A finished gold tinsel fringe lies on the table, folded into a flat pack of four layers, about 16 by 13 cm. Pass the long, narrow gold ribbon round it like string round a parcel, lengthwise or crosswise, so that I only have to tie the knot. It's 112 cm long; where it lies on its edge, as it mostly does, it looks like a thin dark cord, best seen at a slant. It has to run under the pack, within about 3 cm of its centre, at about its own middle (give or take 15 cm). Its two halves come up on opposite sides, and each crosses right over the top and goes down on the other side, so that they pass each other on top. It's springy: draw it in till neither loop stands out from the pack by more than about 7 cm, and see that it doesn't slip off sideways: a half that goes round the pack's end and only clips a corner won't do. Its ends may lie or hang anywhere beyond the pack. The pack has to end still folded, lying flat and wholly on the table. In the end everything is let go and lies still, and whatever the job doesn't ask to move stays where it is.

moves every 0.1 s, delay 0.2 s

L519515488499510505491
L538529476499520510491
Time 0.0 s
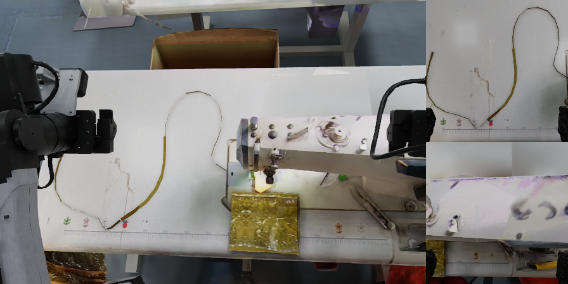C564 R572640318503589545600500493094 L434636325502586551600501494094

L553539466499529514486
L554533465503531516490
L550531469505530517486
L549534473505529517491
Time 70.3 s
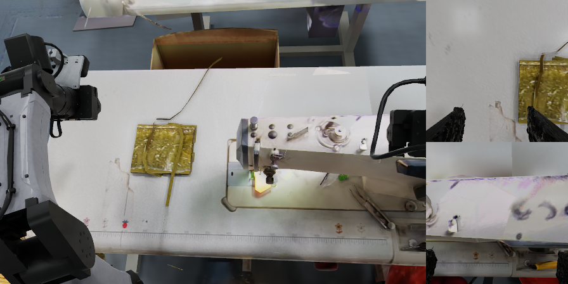C564 R572640318503589545600500493094 L417666354502591541600500496049

hold
hold
hold
hold
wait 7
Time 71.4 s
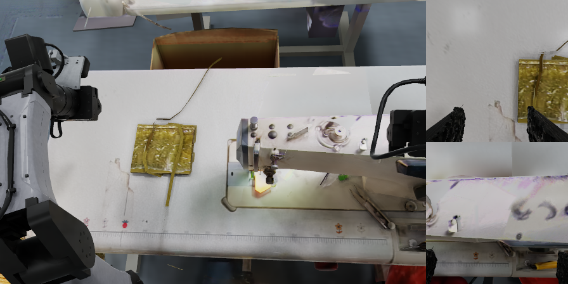C564 R572640318503589545600500493094 L417667354502591541600500496049

done
